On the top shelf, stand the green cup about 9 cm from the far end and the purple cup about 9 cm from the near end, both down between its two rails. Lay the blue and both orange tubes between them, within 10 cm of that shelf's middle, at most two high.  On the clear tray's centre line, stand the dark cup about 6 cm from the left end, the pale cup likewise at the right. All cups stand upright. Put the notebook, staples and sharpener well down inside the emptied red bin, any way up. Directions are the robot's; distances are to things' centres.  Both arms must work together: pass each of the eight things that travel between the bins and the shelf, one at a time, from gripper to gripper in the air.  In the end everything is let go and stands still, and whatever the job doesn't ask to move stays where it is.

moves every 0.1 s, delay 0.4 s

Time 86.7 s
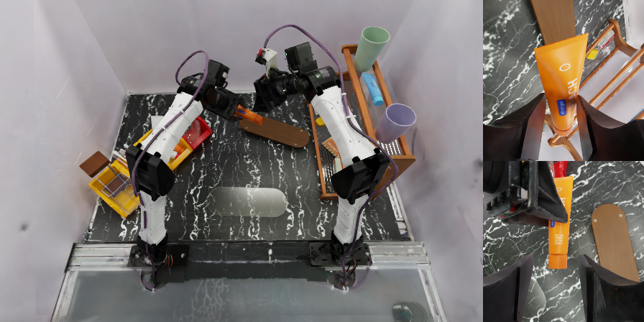C560 R510662398428558538556515582051 L497681405532582548544442569031

R502495499
R502495499
R502495499
R502496499
R502496499 L499501499
R501496499 L499501499
R502496499 L499501499
R501496499
R501496499 L498501500
R501497500 L499501500
R501498500
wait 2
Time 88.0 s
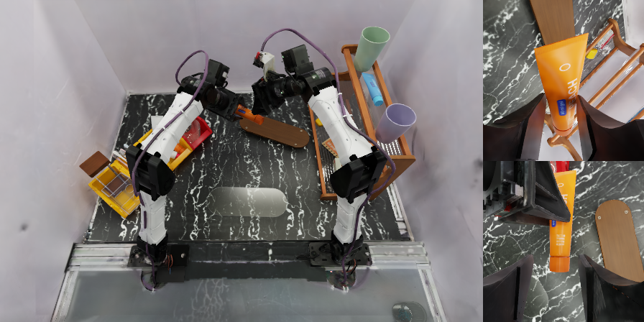C560 R509665398429560536556517581051 L497680405532582548544442569031

hold
R498506505505502500500
R495512510509504501500
R493521509510504500500
R490522508509504501500
R487521508508503501500
R488522508505502501500
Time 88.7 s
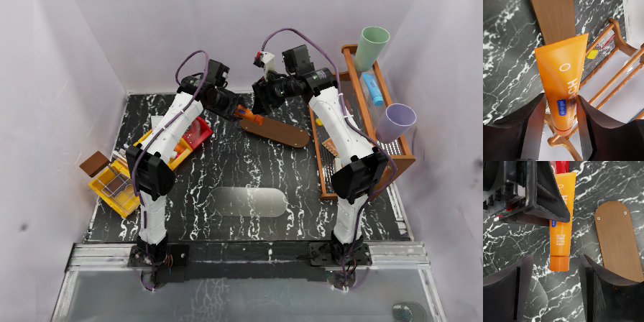C560 R509666397429560537556516581051 L497680405532582548544442569031

R490520508503502501500
R491520506502501501500
R493513504
R495507503
R495500503
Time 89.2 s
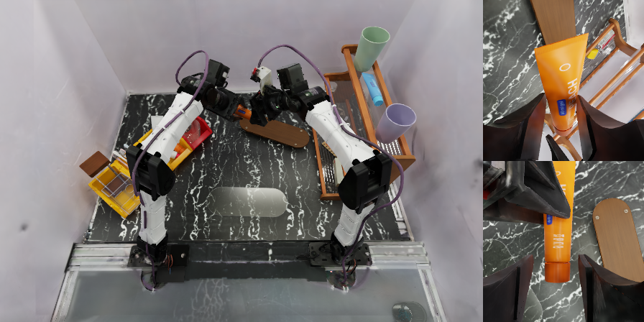C560 R507676397430558542558511581051 L497681405532582548544443569031

R496499503
R497501501
R498501501
R498502500
hold
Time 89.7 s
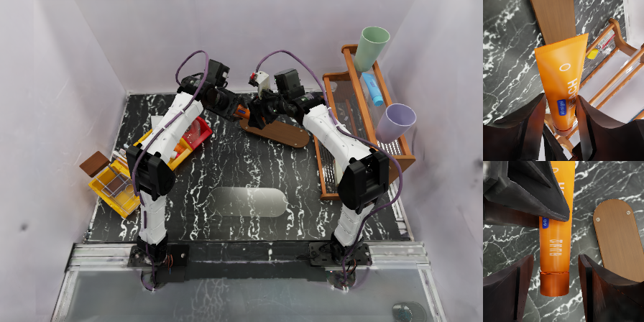C560 R506680398430558542558511581051 L497681405532582548544443569031

R500502500499500499460
R500501500499500499460
R500500500499500500460
R501500500500500499473
R501500500500500499473
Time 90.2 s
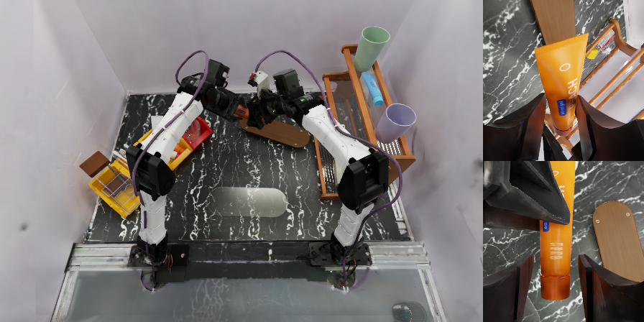C560 R505680398430557543558511580046 L497681405532582548544443569031

R500500500500500500473
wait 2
L499500500500501500522
L499500500500501500522
L500500500500501500521
hold
R499498501
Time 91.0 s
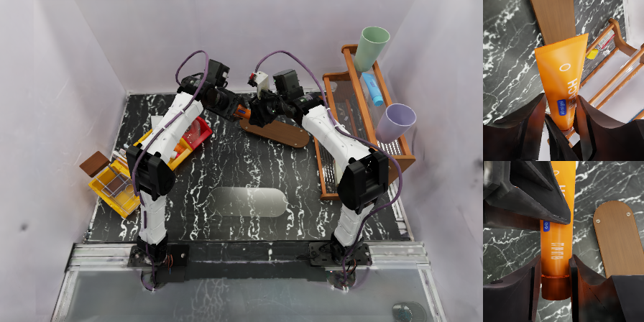C560 R505680398430557543558511580028 L497681405532582548544442569031

R499498501 L500502499
R499498501 L500502499
R499498501 L494492490499501501500
R499498501 L488482480498501502500
R499498501 L477475477499501503500
R499498501 L467467476501502504500
R518492504499505500490 L457472481504501505500
R537486508499511499490 L449479488505500506500
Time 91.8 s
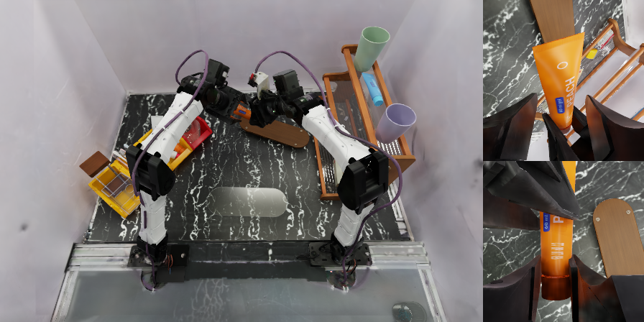C560 R505681398431558543559511580028 L497680404532582548544443569051

R554478511499515499490 L449493492504500508500
R566469514501519499490 L452506494502500509500
R566463512504519498490 L453517497501500511500
R561462510506518497490 L451520498502499511500
R556466507506516496490 L451518501504498511493
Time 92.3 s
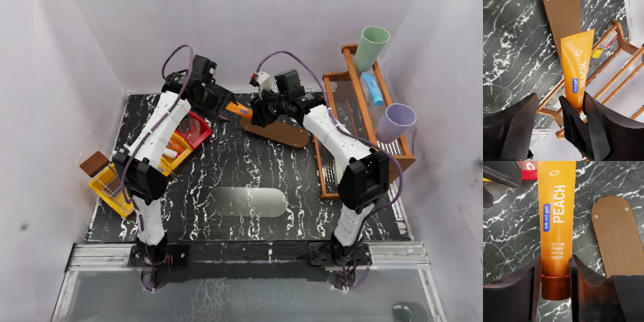C560 R509681399433559544561512578028 L486673399528583548547444568051

R557470507505515495490 L452514502506498511493
R559472507506515494490 L455512504507498511493
R561472507507515493490 L456514505507498512500
R561472504508515492490 L454518506506497512500
R560470503509515492490 L452521506506497513500
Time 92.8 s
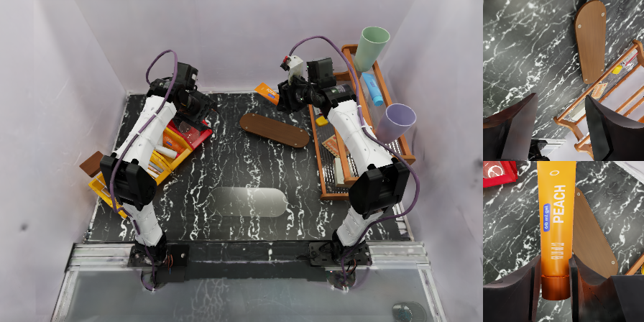C560 R529670404443557559575507565028 L471681398520587545552451570050

R560470501508515492490 L453521506506497513495
R560471500508516492490 L456519505506497512495
R561473498506517494490 L456518506507497513493
R561475495505518495490 L454520506507497513500
R564477492504521498490 L453522506507497514500
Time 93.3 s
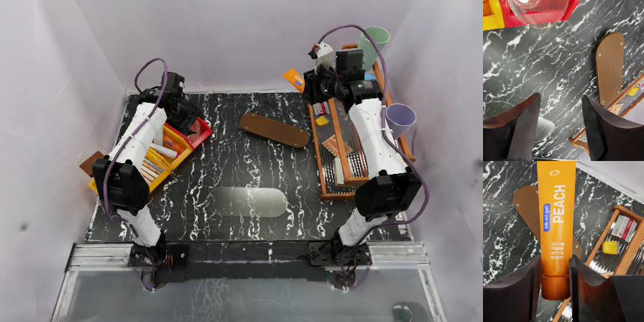C560 R552660408460554573587498549028 L455691399508588547556457571043

R566479489503523500490 L452522506507496515500
R569483484502526503490 L452523506507496515500
R570485481501528507490 L452525505507496516500
R561488482500525507490 L458521502505496513500
R551491484500521506490 L465517499504496511500
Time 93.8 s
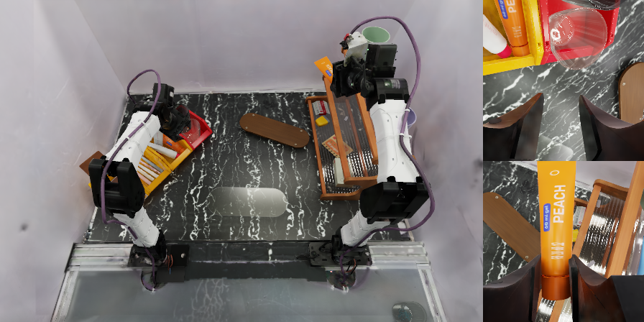C560 R571652409476551583594491533028 L443701399497587549559462571037

R531494489500514504490 L476506500504497507500
R517496493500508502490 L483501500504498505500
R508496495500505501490 L488498500503498504500
R505496496500504501490 L489497499503498504500
R506496496501504500490 L490498497502498504500
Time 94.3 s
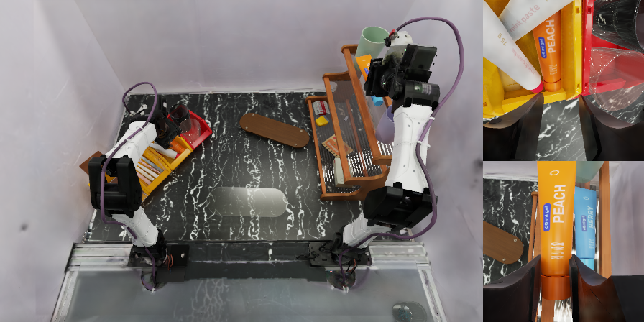C560 R597648403500549587600496502028 L429714400484585550562470573036

R506495496501504500490 L490498496502498503500
R505495497501503500490 L491498496501498503500
R504496498 L493496498
R503497499 L497496500
hold
